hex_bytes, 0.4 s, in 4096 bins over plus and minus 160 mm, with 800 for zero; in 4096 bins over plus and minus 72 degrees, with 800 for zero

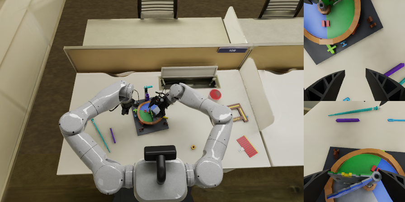R 15 1151 551, -67 71 -23, -33 -1 94, 79. L -145 1104 539, 0 100 0, -25 0 -97, 45. Camera 1272, 1 87 48, 100 -1 0

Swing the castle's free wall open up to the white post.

7F27FB7FA8008008000008017FD8038008038047D7
